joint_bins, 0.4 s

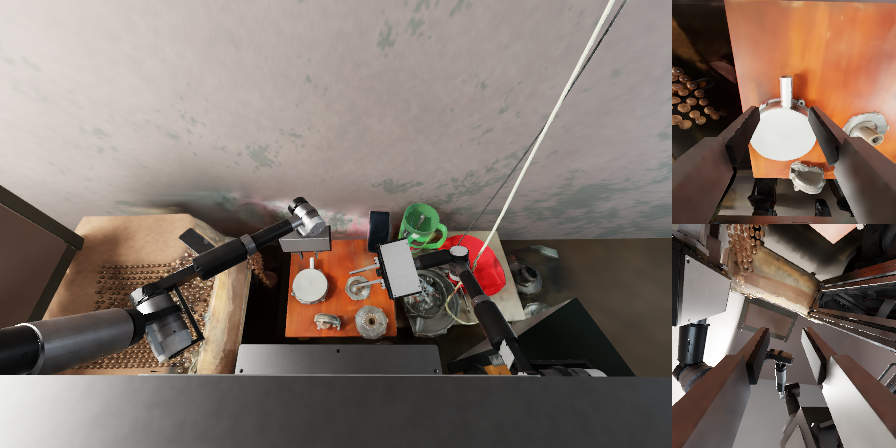R joints 113 -89 -91 -39 79 97 39, 434 -48 219, -21 97 -12, -90 -24 -36, 28. L joints -114 -100 146 -57 -14 79 -55, 557 96 101, 1 0 -100, 4 -100 1, 42. Torso joints 231. Base. Camera 146 0 978, 52 1 -85, 0 -100 -1

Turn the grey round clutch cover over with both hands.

128 128 128 128 128 128 128 87 133 139 130 85 127 158 121 129 128 128 128 128
